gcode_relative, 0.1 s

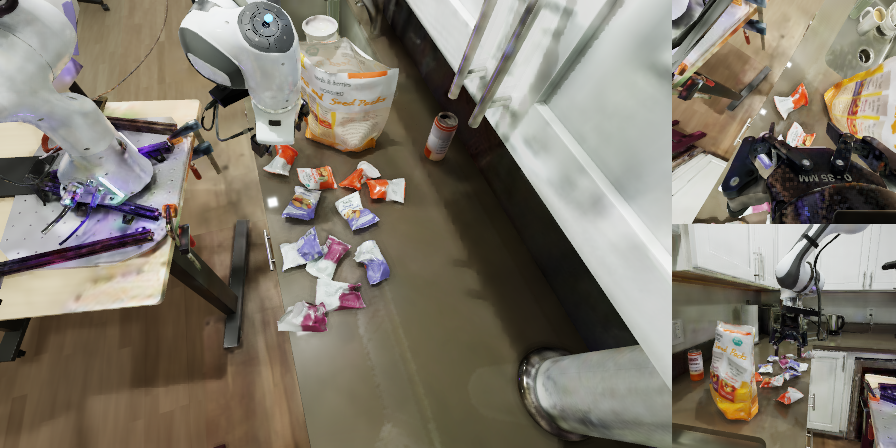R 430 -24 146, -9 33 -94, 74 65 16, 88. Camera 512 -549 703, 4 47 -88, 100 -8 0

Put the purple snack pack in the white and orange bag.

G91 G1 X3.1 Y-12.9 Z-9.3 A2.6 B1.8 C-5.6 S88.2
